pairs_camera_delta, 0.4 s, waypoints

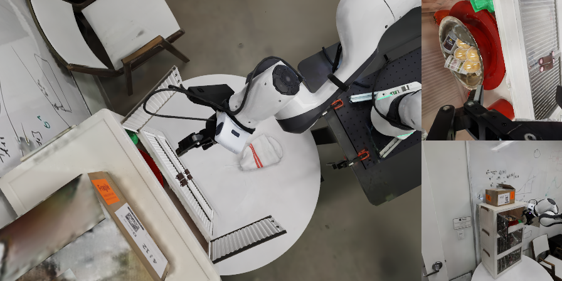R -53 28 919, -61 43 66, 68 -16 72, 87. Camera 1602, -1 -4 -100

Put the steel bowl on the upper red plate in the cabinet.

position x=-2 y=+0 z=-5 rotation rx=+0.6 ry=-0.2 rz=-0.1 grip=+1
